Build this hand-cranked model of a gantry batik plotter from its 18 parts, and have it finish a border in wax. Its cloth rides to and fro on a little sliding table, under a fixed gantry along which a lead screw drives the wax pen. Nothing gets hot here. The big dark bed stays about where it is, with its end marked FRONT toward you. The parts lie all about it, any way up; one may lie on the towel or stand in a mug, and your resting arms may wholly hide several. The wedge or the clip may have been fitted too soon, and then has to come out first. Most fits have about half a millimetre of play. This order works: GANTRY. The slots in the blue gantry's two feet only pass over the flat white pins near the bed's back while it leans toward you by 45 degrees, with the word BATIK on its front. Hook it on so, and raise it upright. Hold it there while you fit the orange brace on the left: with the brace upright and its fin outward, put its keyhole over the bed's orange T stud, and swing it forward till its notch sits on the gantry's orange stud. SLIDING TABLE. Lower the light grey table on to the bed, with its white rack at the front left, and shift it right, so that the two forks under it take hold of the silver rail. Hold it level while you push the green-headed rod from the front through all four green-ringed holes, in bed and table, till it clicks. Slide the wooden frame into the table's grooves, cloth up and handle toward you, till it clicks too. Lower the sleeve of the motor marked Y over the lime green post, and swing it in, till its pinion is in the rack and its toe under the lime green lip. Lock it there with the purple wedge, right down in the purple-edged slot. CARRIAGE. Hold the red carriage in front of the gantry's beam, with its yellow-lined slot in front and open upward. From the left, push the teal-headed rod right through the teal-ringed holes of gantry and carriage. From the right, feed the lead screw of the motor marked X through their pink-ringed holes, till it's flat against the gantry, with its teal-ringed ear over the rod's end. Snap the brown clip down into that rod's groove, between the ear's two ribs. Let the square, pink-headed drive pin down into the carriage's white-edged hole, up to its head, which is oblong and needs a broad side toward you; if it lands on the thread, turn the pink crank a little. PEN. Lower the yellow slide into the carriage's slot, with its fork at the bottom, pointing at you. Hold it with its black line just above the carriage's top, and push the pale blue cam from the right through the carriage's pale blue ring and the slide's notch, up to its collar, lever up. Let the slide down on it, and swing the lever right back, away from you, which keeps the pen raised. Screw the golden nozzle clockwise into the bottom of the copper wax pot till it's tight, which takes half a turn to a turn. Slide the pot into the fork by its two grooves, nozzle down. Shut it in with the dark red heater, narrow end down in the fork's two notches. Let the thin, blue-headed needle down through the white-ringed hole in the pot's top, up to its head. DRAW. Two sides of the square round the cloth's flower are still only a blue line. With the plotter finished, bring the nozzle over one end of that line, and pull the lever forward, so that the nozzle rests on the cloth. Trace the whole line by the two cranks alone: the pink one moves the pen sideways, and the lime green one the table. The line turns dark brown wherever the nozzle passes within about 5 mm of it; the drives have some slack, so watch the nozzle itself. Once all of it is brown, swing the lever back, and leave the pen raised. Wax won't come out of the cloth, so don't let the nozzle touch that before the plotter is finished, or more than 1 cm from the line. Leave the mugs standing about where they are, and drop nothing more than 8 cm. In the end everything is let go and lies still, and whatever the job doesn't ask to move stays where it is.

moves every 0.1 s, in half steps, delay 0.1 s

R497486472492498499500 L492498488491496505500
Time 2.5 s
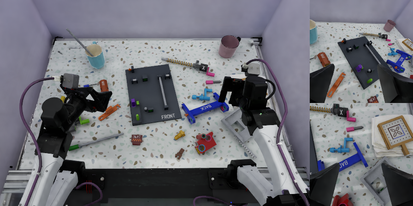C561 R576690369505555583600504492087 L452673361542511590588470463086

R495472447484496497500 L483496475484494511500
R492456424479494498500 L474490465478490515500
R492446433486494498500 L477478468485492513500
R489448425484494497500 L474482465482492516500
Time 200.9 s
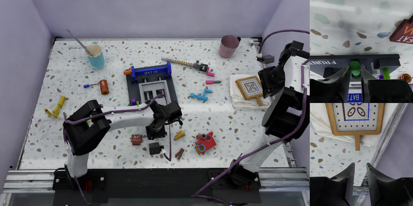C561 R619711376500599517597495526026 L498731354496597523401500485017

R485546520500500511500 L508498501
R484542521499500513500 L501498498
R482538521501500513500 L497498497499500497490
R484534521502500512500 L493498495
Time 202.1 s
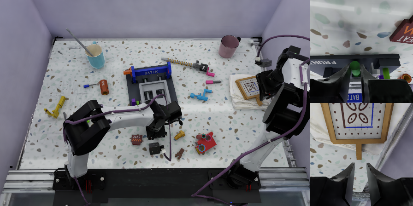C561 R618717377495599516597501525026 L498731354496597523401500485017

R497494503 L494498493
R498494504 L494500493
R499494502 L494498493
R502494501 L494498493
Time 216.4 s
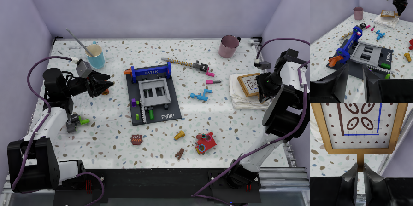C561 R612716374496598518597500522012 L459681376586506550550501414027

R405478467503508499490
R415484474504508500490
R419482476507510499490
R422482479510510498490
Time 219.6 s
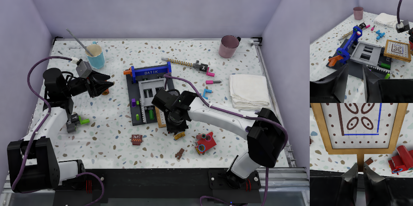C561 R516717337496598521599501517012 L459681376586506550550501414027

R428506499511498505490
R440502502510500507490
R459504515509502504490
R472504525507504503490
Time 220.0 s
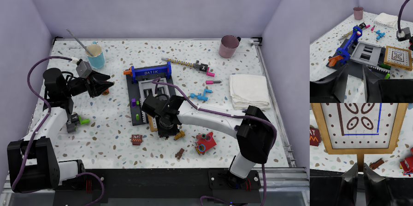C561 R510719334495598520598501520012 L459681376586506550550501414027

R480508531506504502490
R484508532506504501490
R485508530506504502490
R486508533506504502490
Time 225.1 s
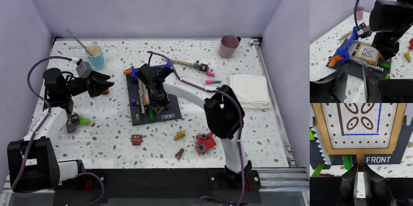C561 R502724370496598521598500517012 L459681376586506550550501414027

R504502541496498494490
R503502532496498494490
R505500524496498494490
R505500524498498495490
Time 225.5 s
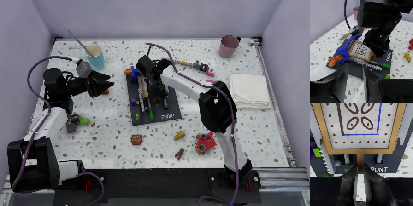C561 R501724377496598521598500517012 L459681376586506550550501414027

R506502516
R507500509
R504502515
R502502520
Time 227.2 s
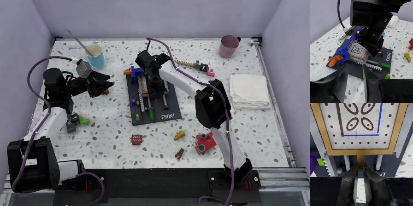C561 R500724382496598520598500517012 L459681376586506550550501414027

R499496508
R499496508
R499496508
R499496508
R499496508
R499496508
R499496508
R499496508
R499496508
R503498493502500496490
R509498480498500495490
R510498478498500495490
R507498475495500496490
R505496469495500496490
R506496466495500496490
R505496463493500495490
R506496461493500495490
R507496459492500494490
R504496465493500495490
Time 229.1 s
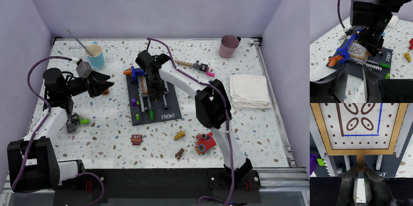C561 R500725382496598520598500518012 L459681376586506550550501414027

R504496471495500496490
R501498477
R502498481496500498490
R501498483
R499498482
R499498482
R499498482
R499498482
R499498482
R499498482
R501498483
R501498483
R501498483
R502498486
R504498486
R504498486
R503498488
R503498488
R505498489
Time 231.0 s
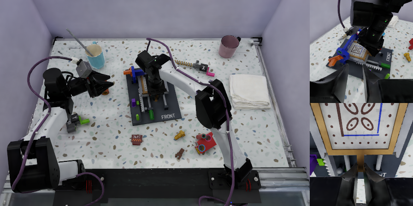C561 R500725382496598520599500517012 L459681376586506550550501414027

R503498488
R505498489
R503498488
R501498492
R501498492
R501498492
R503498493
R503498493
R502498494
hold
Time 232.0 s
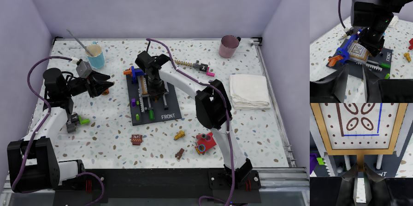C561 R500724381496598520599500517012 L459681376586506550550501414027

hold
hold
R501498494
R500496489
R501498487
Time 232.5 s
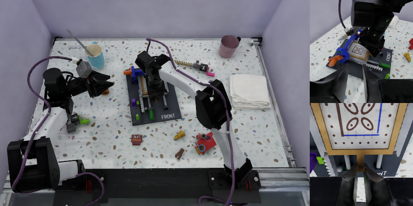C561 R500724380496598519599500517012 L459681376586506550550501414027

R499498487
R498500499
R500502511
R498502514
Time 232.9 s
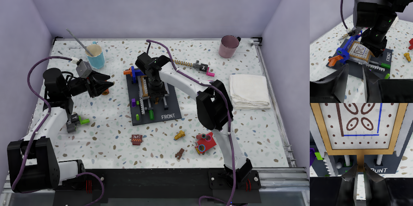C561 R501724378497598518599500517012 L459681376586506550550501414027

R499502513
R497502512
R497502512
R497502512
R497502512
R497502512
R495502511
R496502509
R496500509
R496500509
R496500509
R496500509
R496502509
R498502506
R498502506
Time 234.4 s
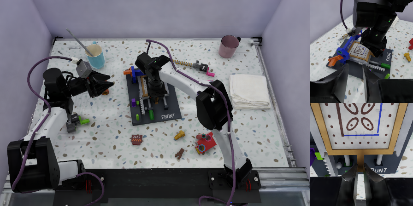C561 R501724378497598518599500517012 L459681376586506550550501414027

R498502506
R498502506
R498500506
R498502506
R498502506
R498500506
R498500506
R498500506
R498500504502498501540 L480512496492486503495
R498500504502500501540 L459526489482472505495
R504502495499500497540 L442536483474460509500
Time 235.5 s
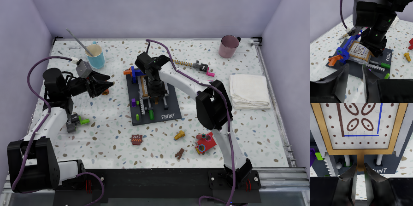C561 R500723380496598520598501518048 L457682376584507553554498416023

R517508477491502492522 L434542480471456511500
R509482475493500497518 L438546482471456511500
R497454481496498500511 L440554483469458511500
R492442483498498504500 L450552485470464509500
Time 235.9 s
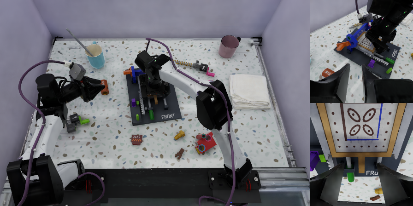C561 R499721381495597522598501518069 L448686373571517568570493429023

R506448487504492506500 L445550485470462509500
R527470483506488507500 L440550483469460511500
R540472478513482510500 L433550479468456512500
R538456482522478519500 L430550476468454514500
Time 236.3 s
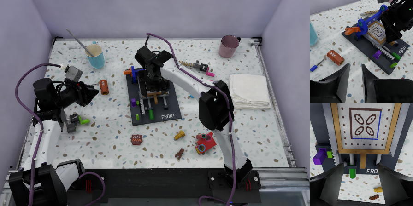C561 R501717382492596526597502522069 L440691372557530577582486445023

R531440489531474529500 L428552475468452514500
R522434490536470533500 L426552474468452514500
R519440491535468535500 L423550475468452514500
R518448488536466533500 L424548474467450512500
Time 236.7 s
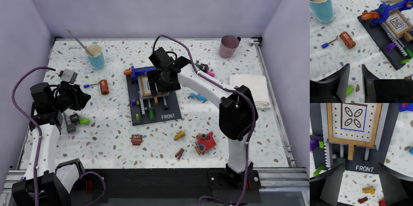C561 R509709381479589540594507533069 L430698369537544582593485466023

R516452487536464533500 L426546474467450512500
R517454486536462533500 L426540474468450512500
R515450485537460536500 L423536475470448513500
R513448484537460536500 L420532478471448511500
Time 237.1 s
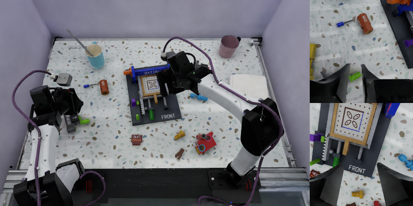C561 R515702380462577551588512547069 L421706365516560579599488490023

R511450481539460536500 L419530480473448512500
R508450477539458536500 L418528482473448512500
R509450475539456536500 L417520486474446515500
R509448475539454535500 L413512490476446516500
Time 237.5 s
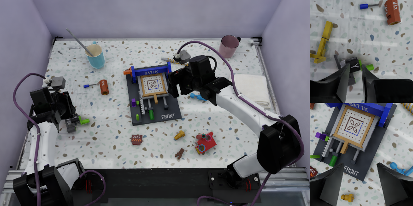C561 R521696380446560558579513560069 L411714361496572569599493514023

R507446475539454535500 L427528497481456514500
R506448470539452535500 L443546501486466511500
R506448466541452535500 L465536505494478508500
R508448462542452534500 L477518507501486507500
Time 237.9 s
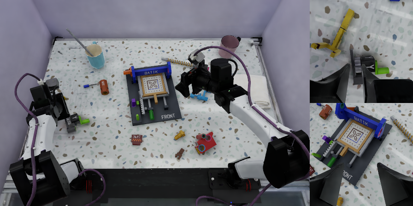C561 R528688381431540560569510572069 L403721359482580558595500530023

R507448459540452533500 L484496511506490507500
R505450459537456531500 L488488512508494506500
R499462458528460525500 L492490509507494503500
R498478460521464522500 L492492509506496502500
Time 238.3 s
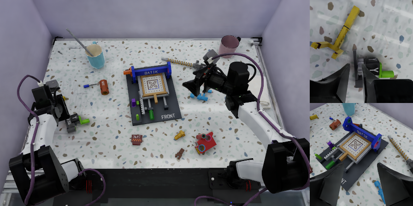C561 R533681381419518556558503582069 L402721360479579558595501533023

R497486462515466520500 L495492507506496502500
R501498463510470517500 L496494505
R495512465503474512500 L499496502
R493516466498476510500
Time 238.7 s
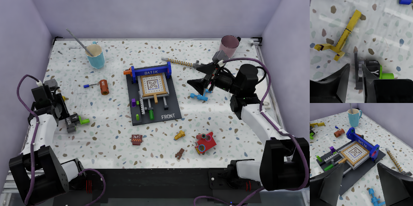C561 R536677380415507552552497585069 L401721360477578559594501534023

R494516469496480509500 L502498501
R499516473494482508500 L502498501
R500520474494484508500 L502498501
R497524472491484507500
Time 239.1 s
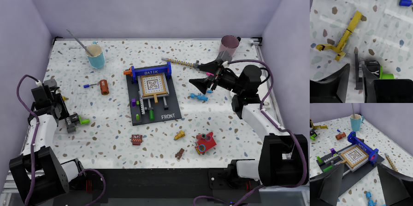C561 R537675381413502549549493587069 L401720360477577559594501535023

R493528471487486505500
R489530469486486503500
R489532471486488503500
R489534471483488504500
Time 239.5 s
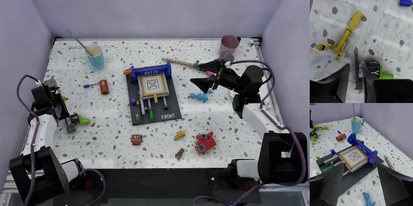C561 R537674380412501548548492587069 L401720360477577559594501535023

R490534472483490504500
R491530476486490503500
R494520484490494502500
R495508491496496500500
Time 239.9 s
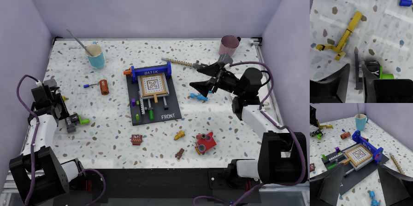C561 R536678377410502544544498590069 L401720360477577559594501535023

R497504497
hold
hold
hold
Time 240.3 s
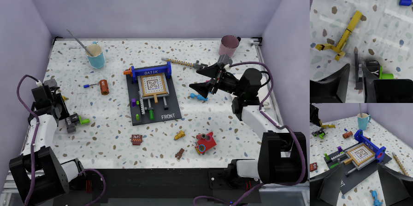C561 R536678377410502544544499590069 L401721360477578559594501535023

hold
L499508517506502502500
L499518528507504503500
L498522534509504504500
L497534523504502502500
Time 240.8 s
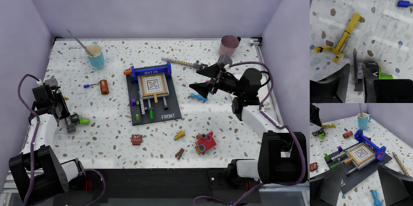C561 R536678377410503544544499590069 L401721363478576560594501533023

L496538509
L497538501497498501500
L499536497
R501496503 L499534497
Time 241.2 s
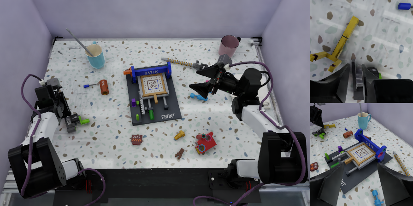C561 R536678377410503544544500590069 L401724365477577560594502533023

L498536495496498498500
L499534493
L497528492
L493520491
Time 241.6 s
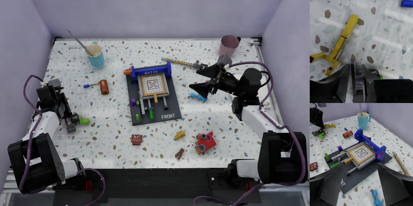C561 R536678377410503544544499590069 L401727365478577559594502533023

L493518491
L495518491
L495518491
L496518489
L496518489
L498518490
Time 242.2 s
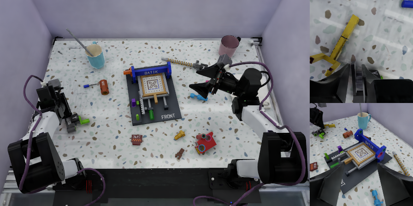C561 R536678377410503544544499590069 L401727365477577560594502533023

L497516492
L500510496
hold
hold
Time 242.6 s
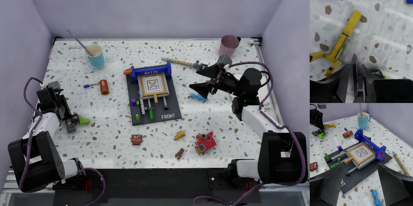C561 R536678377410503544544499590069 L400729364477578559594502534023

hold
hold
L502500501500500500477
L500500500500500500477
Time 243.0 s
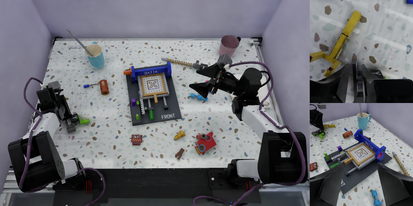C561 R536678377410503544544499590069 L400729364477578559594502534014

L500500500500500500486
L501500498500500500494
L501500498500500500494
L501500498500500500494
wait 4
R480494515493506495487 L507472503502500496494
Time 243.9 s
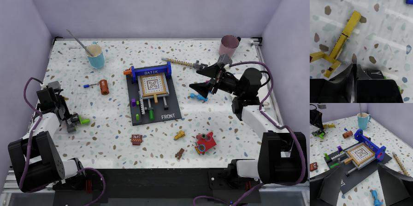C561 R536678377410503544544499590068 L400729364477577559594502534006

R461488533487512490487 L512442507505502493494
R451486542483516488490 L517424512507504490494
R440492537479518484500 L536410522517502481494
R437510534472518484500 L558414527524502471494
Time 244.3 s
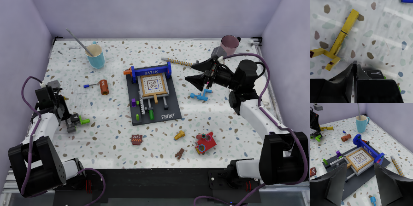C561 R529671381412506546546498589057 L402723364480577561595499532006

R445520526472516484500 L565438517521500468494
R440518517469518480500 L581454509518500460494
R436516511468518477500 L589462506518498453494
R447512507474516480500 L575470502513498460494
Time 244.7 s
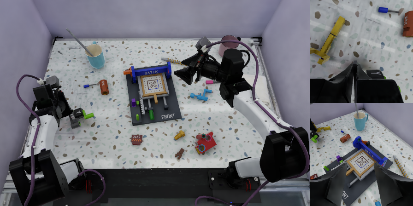C561 R516668384415519550552504586057 L412716365493572569593480531006

R445512500472516479500 L578464506518498458494
R446520494466520479500 L579454513522498455494
R453520493469516480500 L568458514521498461494
R445514485468516479500 L571444522527498459494
